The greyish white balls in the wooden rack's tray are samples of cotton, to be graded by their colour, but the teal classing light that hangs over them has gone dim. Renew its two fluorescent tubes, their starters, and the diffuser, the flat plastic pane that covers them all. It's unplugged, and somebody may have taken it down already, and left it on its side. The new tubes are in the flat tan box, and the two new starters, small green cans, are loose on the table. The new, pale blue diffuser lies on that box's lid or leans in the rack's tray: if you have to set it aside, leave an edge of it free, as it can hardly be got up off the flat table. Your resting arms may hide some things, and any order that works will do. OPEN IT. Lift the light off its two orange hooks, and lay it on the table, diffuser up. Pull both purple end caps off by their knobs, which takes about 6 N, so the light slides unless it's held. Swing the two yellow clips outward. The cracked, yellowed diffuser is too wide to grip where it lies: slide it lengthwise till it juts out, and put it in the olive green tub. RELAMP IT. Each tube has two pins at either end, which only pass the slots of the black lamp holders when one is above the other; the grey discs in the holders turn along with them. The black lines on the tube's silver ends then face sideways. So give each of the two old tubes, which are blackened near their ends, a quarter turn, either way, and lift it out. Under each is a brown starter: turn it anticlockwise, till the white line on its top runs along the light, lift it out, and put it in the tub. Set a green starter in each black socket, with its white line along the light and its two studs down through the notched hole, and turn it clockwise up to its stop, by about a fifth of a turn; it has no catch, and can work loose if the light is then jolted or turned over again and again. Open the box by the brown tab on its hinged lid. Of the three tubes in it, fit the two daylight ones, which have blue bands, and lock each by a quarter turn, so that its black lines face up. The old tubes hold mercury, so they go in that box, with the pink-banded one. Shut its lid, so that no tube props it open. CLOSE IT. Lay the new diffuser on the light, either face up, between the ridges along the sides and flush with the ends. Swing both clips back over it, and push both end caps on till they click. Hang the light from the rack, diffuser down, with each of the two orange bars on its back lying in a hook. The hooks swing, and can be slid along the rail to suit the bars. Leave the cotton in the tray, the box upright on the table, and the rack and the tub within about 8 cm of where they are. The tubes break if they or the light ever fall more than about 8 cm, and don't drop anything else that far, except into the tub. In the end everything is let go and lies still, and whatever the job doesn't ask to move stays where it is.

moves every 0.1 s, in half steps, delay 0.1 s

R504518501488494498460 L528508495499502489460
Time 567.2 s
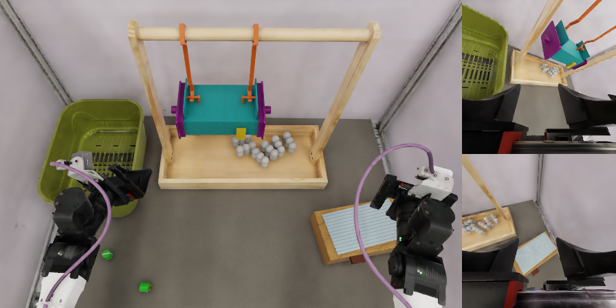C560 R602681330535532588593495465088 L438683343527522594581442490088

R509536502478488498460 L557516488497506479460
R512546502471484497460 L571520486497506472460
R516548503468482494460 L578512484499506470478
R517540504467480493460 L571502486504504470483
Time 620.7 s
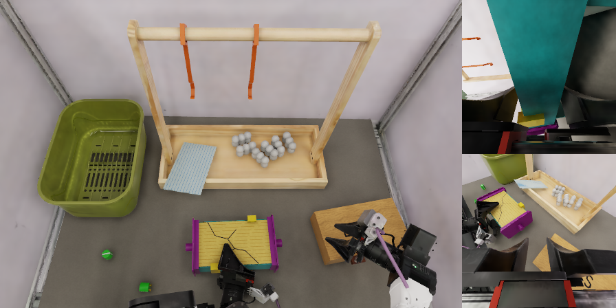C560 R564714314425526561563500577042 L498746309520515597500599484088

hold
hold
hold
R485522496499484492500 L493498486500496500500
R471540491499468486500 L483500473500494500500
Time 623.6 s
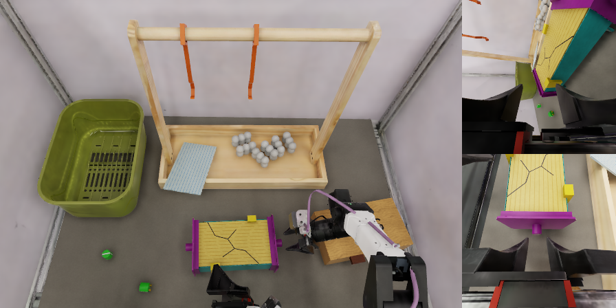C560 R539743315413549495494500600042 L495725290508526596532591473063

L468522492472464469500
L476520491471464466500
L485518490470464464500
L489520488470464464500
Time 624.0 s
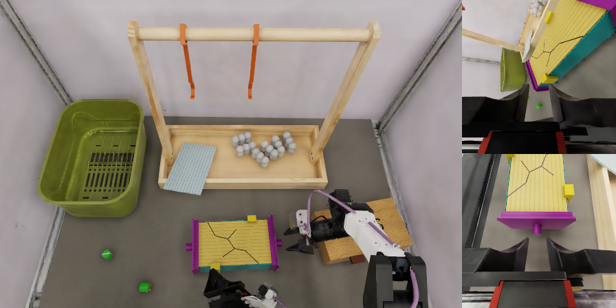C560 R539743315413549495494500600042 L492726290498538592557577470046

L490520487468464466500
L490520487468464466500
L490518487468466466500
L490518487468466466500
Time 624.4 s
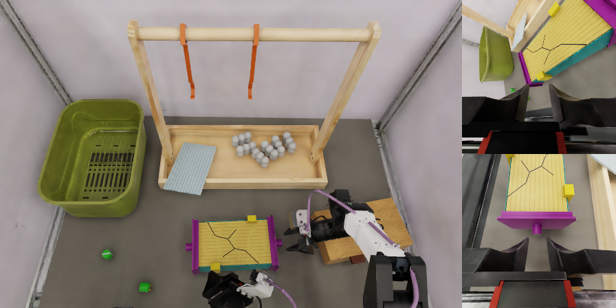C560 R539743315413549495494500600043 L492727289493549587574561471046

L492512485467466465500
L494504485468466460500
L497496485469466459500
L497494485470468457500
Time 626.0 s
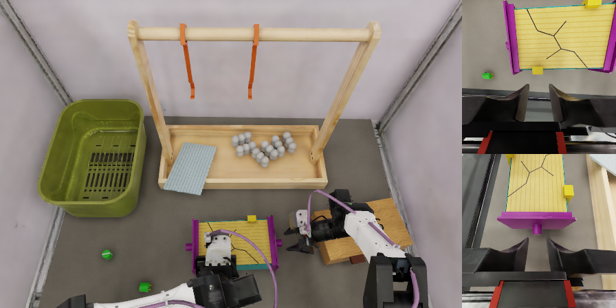C560 R539743315413549495494500600043 L489730290496581558600501505046

L496520502493500499500
L498512499493502499500
L498508496494504501500
L497508495494504501500
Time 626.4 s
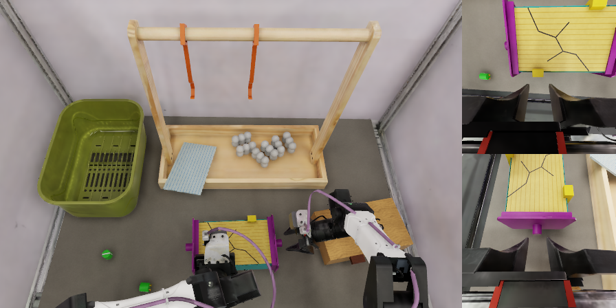C560 R539743315413549495494500600043 L489732291497582558600500506046

L497508495496504502500
L494508495495504503500
L495506496
L497504497
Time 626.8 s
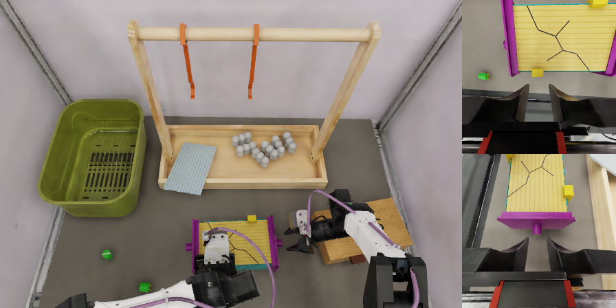C560 R539743315413549495494500600043 L489732291497582557600500506046

L497502497
hold
hold
hold
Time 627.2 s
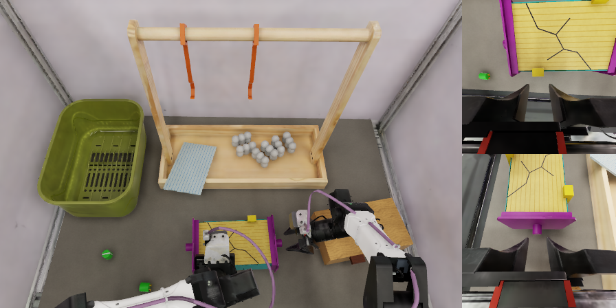C560 R539743315413549495494500600043 L489732291497583556600500504046

hold
R487508510502502501500 L505514512503502497500
R473516517503506500500 L514528524504504493500
R461522506502502501500 L504540532503500497500
R454524493502498501500 L500542534501498498500
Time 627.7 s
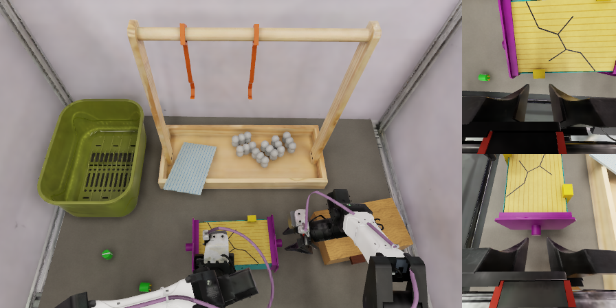C560 R537744315413549495495501600043 L488735292497583556600501504046

R467512496 L505526525
R482506503 L508520512
R493498512 L512512505
R495498512 L512512502
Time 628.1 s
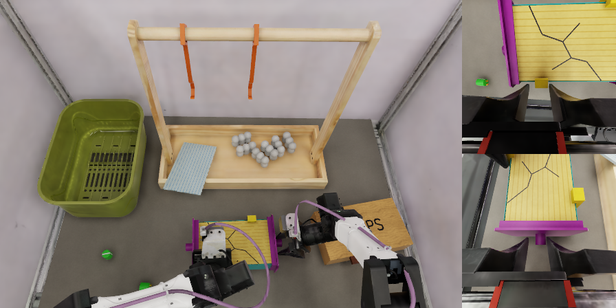C560 R533747313413549494494502600043 L487738295497583556600500505046

R495498509 L509512502
R495500506 L507512501
R496500505503500500460 L506510499499500502460
R496500502502500501460 L504508501499500502460
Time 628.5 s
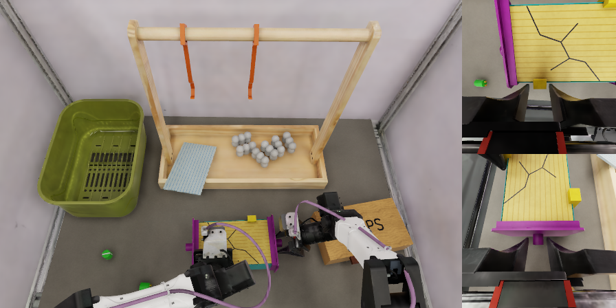C560 R532747314413549495495501600037 L487739295497583556600500505040

R497498500500498500469 L503504500500500500466
R497498500500500500479 L500502500499500502476
R497498500500500500479 L500502500499500502475
R497498500500500500479 L500502500499500502475
R511498496502498501490 L496502499
R525498492502496501490 L493502499
R538498492 L488502498
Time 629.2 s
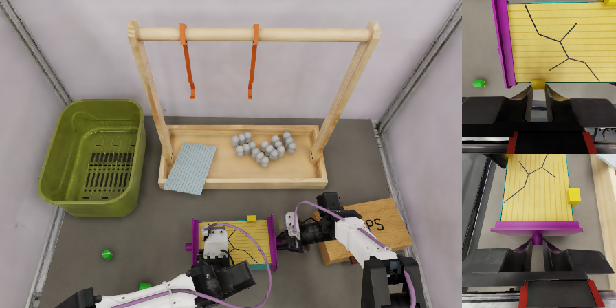C560 R532747314413549495494501600022 L488739295497583556600500505026

R544498495 L483502499
R548498498 L477502499
R550498502 L470502499
R554500513498504499490 L464502499499492502490
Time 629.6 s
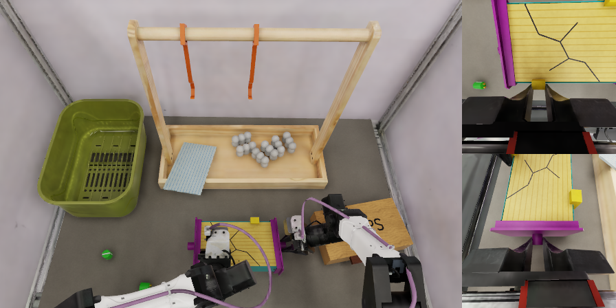C560 R536747312412547492491500600022 L489739295501583556600500500026

R557500522498506496490 L462504499500490503490
R546502517498504496490 L462504499500490503490
R526504506 L463504501499490504490
R517506498495498496490 L463504501499490504490
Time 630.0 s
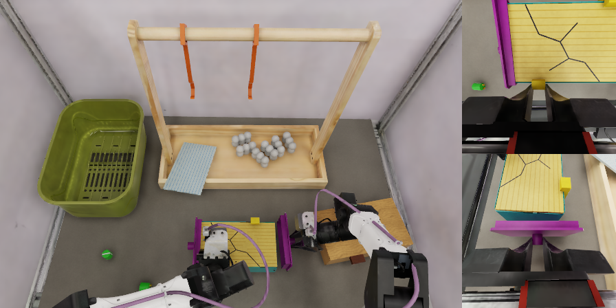C560 R542746315412547497496498600022 L488739295502582557600498500026

R513508497495498496490 L464504499498490506490
R513508500495498496490 L466504500498490506490
R513508500495498496490 L473504498498490506490
R513508500495498496490 L481504497498490506490
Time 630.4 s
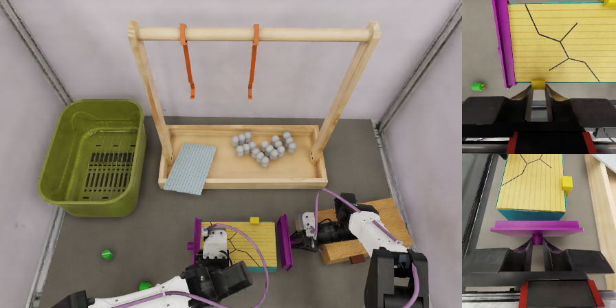C560 R542746315412547497495499600022 L488739295503582557600497500026

R510506500497498495490 L488504495499492507490
R510504500 L489504494498494509490
R506502499 L495504496498496509490
R504500501 L501504496498498509490
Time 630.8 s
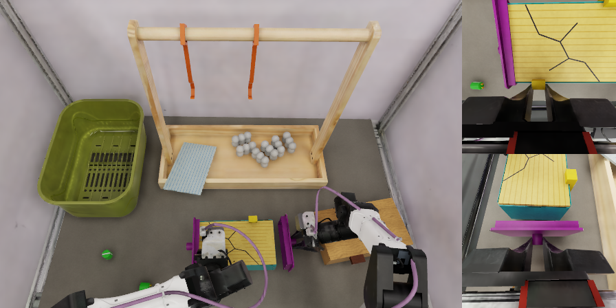C560 R543746315412548495494500600022 L488739295502582557600496503026

L507504495498498509490
L507504495499498507490
L504504495
L502502494
